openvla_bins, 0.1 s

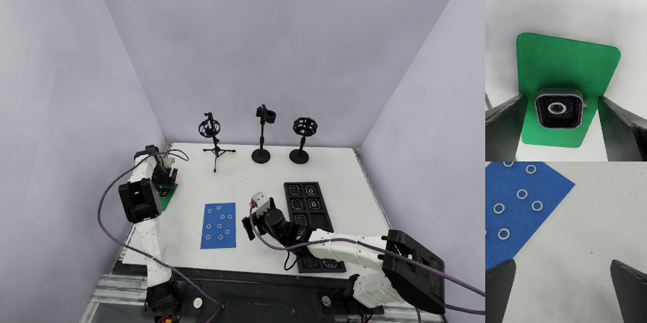R 44 225 766, -55 -20 81, 77 -49 40, 88. L -387 140 979, 4 53 85, 100 2 -6, 66. Camera 832, -3 -66 -75

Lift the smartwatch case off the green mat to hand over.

128 128 128 128 128 128 254 128 128 128 128 128 128 190
